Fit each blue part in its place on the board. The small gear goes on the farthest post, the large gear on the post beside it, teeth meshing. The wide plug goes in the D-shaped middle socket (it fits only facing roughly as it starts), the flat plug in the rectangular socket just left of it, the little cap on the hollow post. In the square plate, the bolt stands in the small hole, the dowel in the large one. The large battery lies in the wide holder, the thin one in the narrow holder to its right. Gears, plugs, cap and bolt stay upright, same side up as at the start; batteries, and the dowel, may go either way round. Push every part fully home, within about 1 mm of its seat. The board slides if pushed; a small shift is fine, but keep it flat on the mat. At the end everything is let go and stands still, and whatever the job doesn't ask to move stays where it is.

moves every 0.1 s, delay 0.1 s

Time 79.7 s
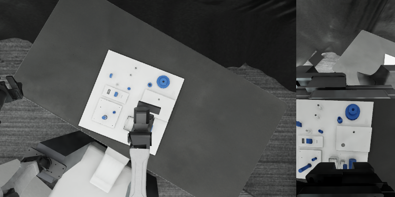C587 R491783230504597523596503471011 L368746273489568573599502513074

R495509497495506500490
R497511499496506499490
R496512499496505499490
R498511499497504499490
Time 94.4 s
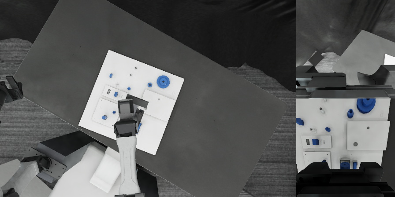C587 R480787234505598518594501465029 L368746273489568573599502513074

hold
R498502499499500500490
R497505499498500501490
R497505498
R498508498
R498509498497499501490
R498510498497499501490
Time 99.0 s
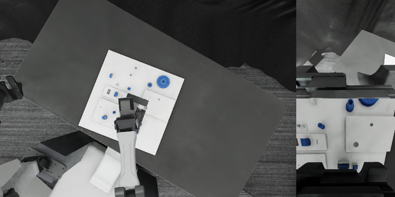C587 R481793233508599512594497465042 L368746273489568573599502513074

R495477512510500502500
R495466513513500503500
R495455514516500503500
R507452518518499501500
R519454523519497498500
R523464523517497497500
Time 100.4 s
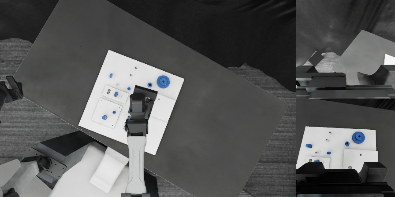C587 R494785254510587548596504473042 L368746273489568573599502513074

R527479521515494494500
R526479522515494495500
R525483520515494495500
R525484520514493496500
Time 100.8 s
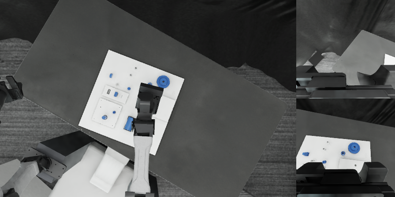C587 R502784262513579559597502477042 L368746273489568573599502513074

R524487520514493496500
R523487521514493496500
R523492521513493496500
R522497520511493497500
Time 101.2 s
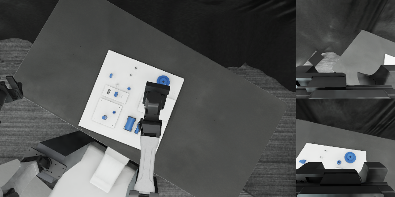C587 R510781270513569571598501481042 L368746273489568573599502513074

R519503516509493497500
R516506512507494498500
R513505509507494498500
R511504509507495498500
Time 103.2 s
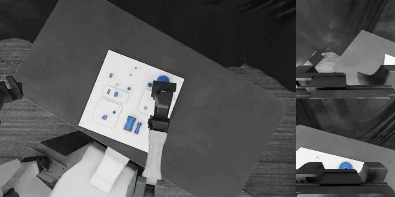C587 R517789280509556583599500489042 L368746273489568573599502513074

R501503493
R499503494
R498501496
R498498498
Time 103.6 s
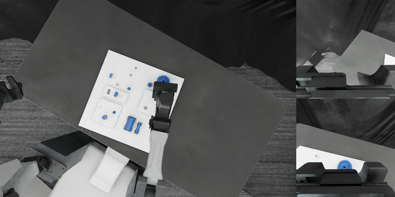C587 R518790278508557581600500490042 L368746273489568573599502513074

R499496499
R499495500
R500495500
R500494501
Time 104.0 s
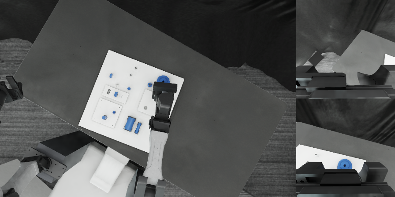C587 R518791277508559581600500490042 L368746273489568573599502513074

R500494501
R500494501
R500494501
R500494501
R500494501
R500495501
R501496501
hold
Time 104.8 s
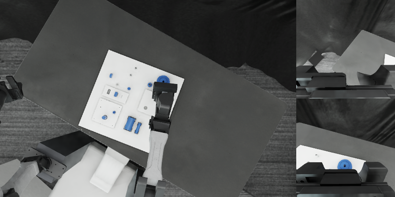C587 R518790278508558581600500490042 L368746273489568573599502513074

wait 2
R499502506
R499504510
R499504511
R501506513
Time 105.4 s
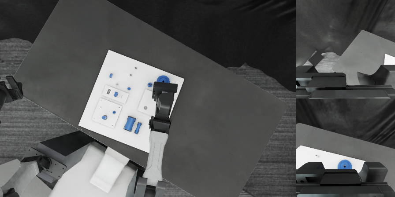C587 R518789278508557582600500490042 L368746273489568573599502513074

R501513513
R500521512
R500527510497500500500
R499528506496500501500
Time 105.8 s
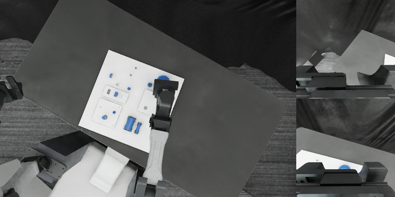C587 R519786282508554584600500490042 L368746273489568573599502513074

R498526506496500501500
R498523508
R499520507
R498519505
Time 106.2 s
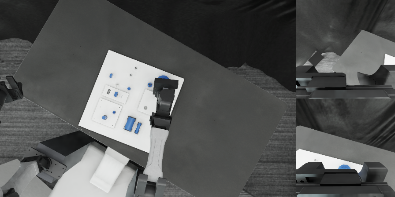C587 R519788283508555583600500490042 L368746273489568573599502513074

R498519504
R498519504
R498519504
R498519504
R498518502
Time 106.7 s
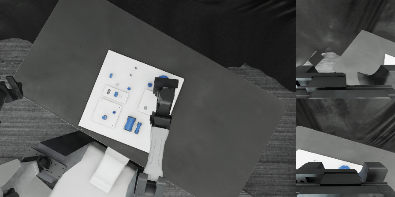C587 R519789284508555583600500490042 L368746273489568573599502513074

R498512500
R499504500
R500497501
R500498501
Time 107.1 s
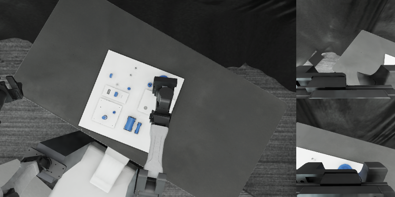C587 R518794284508557581600500491042 L368746273489568573599502513074

R500498501
hold
hold
hold
R501500500500500500472
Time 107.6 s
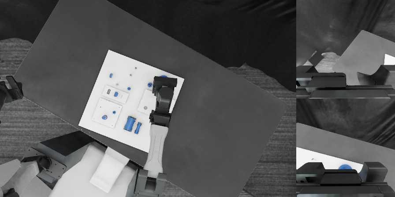C587 R518793284507557582600500491042 L368746273489568573599502513074

R501500500500500500472
R501500500500500500484
R501501499500500500485
R501501499500500500485
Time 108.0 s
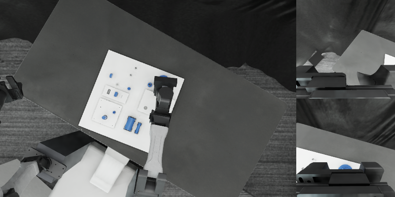C587 R518793284507557582600500491030 L368746273489568573599502513074

R501500499500500500485
R501488502503500499490
R501475504506500499490
R502462505508500498490
R502449505510500498490
R488444507509500498490
R474441509508500498490
R474449508507500499490
R465459508505500500490
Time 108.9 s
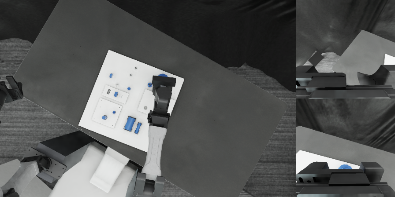C587 R513785286508554584600499491030 L368746273489568573599502513074

R463469505502501501490
R467474504
R464476505501503501490
R461481505
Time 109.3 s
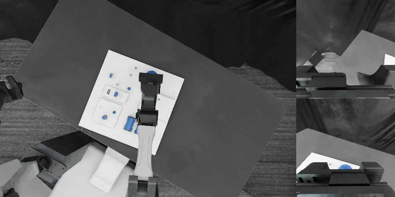C587 R502782288507554584600499492030 L368746273489568573599502513074

R465485504500503501490
R466494504499502501490
R470502504498503501490
R475510503497503501490
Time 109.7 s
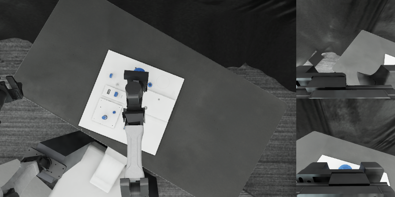C587 R489776290506553585600500493030 L368746273489568573599502513074

R484514500496503500490
R488516499496503500490
R493513500497503500490
R494510502
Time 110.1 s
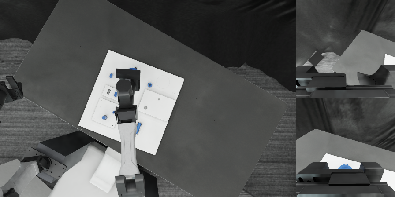C587 R482780290507556583600500492030 L368746273489568573599502513074

R493508502
R495507502
R496507502
R498508503
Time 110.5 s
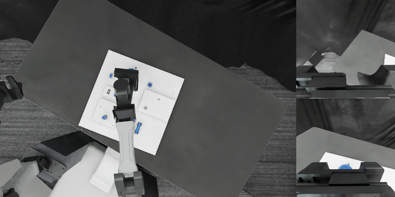C587 R481783290508557582600499491030 L368746273489568573599502513074

R500506503
R499507503
R499508503
R499507503
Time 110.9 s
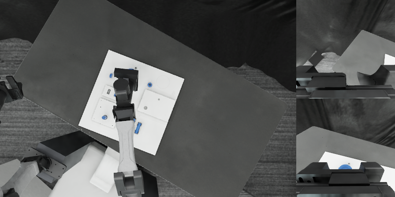C587 R481785290508557582600499490030 L368746273489568573599502513074

R499507502
R500506501
R500506500
R499506500
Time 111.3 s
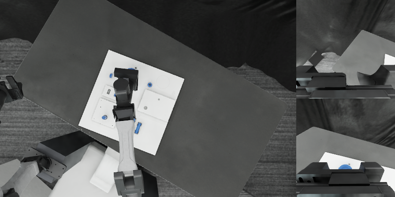C587 R481785291508557582600499490030 L368746273489568573599502513074

R500506500
R500505500
R499503501
hold
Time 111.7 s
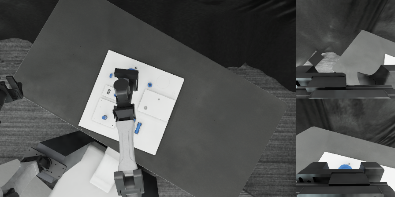C587 R481786291509556582599500490030 L368746273489568573599502513074

hold
hold
hold
hold
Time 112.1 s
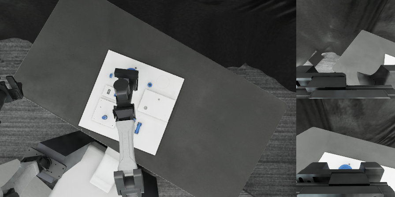C587 R481786291509556582599500490030 L368746273489568573599502513074

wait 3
R500505499498499501490
R499509498
R499512498497499501490
R499513498497499501490
R499511500
R499512500
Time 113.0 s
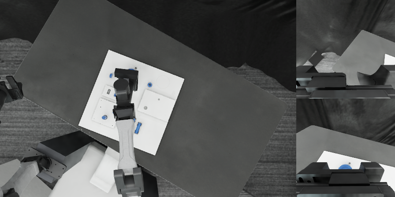C587 R480789291509557582599500490030 L368746273489568573599502513074

R499512500
R499511499
R499509500
R500507500
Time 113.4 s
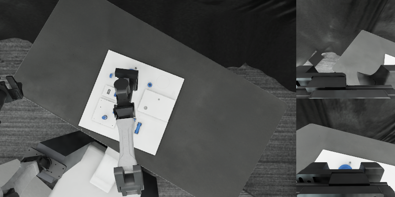C587 R480793291509558581599500490030 L368746273489568573599502513074

R500505500
R500503499
R500503499
R500503499
R500503499
R499503499
R499503499
R500503499
R500503499
R500503499
R500503499
R499503499
R499503499
R499503499
R500503499
R500502499
R499503499
R499503499
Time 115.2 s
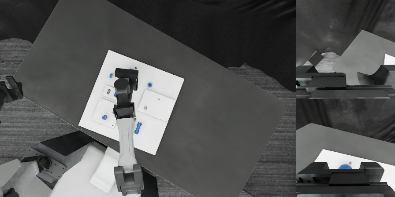C587 R480793291508558581600500490030 L368746273489568573599502513074

R500503499
R500502499
R500502499
R499502499
R500502499
R500502499
R500502499
R500500499499500500517
R500498499500500500517
R500498499500500500515
R502497500
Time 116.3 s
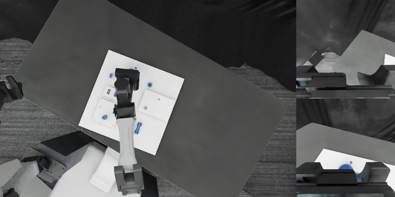C587 R479794291507558581600501491047 L368746273489568573599502513074

R502484502503501499500
R502471504506501499500
R502460505507501500500
R502449505509501500500
R509439497509503500500
R514429488508504500500
R513430490508504500500
R513429495510505500500
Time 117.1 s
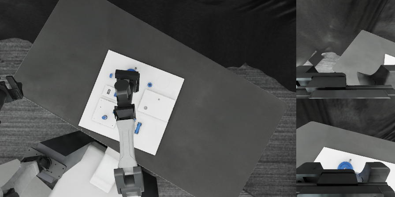C587 R480791288507560579600501491047 L368746273489568573599502513074

R518434489510506499500 L506501500
R523442476507507499500 L513502500499501500500
R526445468506507499500 L516504500499502500500
R529441468507508500500 L527507499498503499500
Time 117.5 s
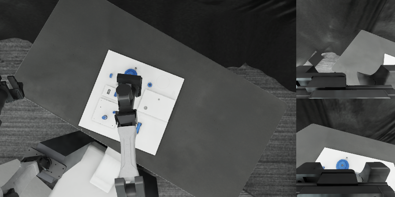C587 R483785281508561579599500490047 L370746274490568573599503512074

R530439469509509500500 L533511497496503499500
R529440469509508499500 L539514496495503499500
R527443469508508499528 L540517495494502499500
R526446470508508499528 L539521494493501499500
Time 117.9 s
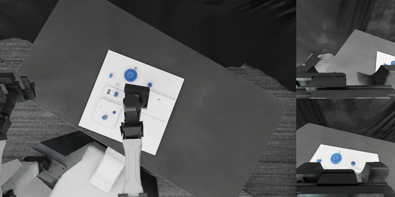C587 R491778270512563577599500484052 L382746274496568573600502504074

R526449469507508499517 L538523493492501500500
R521455476507507499500 L526520494493499500500
R522456476507507499500 L526519494494499500500
R522456473507507498500 L529518495494499500500
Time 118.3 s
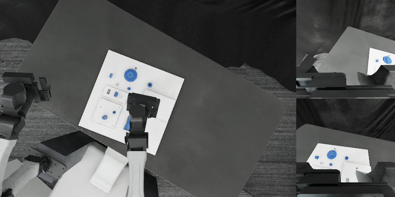C587 R497773261515564575598500480075 L395750274501571571600501498074

R524456466506507498500 L535519495494501501500
R521457474507506498500 L529517495494501501500
R521455475508506498500 L528514496495500501500
R521457473507506498500 L530511498496500500500
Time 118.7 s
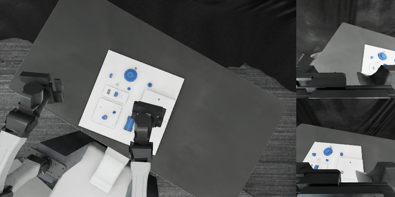C587 R503769252519565573597500476074 L406755272504574567600501493074

R523460465505506498500 L536510499496501500500
R520462472506505498500 L530506500
R520461472506505498500 L530504501498501500500
R519463470505505498500 L532504501498501500500
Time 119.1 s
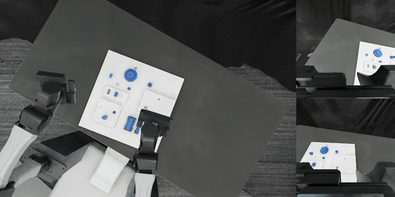C587 R509764243522566572596500470074 L417759271507577563599501489074

R521463465504505498500 L539506502498502500500
R519465471505504497500 L532506500
R519465470505504496500 L531506499498501500500
R519466468505503496500 L532505500498501500500
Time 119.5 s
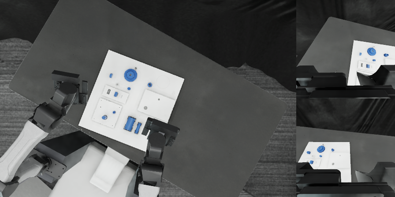C587 R515760234525567570594501466074 L429762270510579560599501484074

R521466462504504497500 L539506502498502500500
R518468470504504497500 L532505500
R517467470504503496500 L531507499497502501500
R517469468503503496500 L532507499497501501500
